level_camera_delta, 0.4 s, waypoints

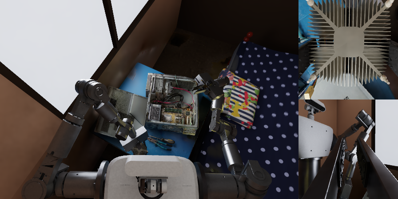R 262 848 451, -79 -42 -45, -50 0 87, 14. L -45 1203 206, 17 95 -26, -84 0 -55, 80. Camera 1339, 2 91 42, 100 -2 0

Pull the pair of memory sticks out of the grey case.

R500500500500500500499 L501499501500499500514
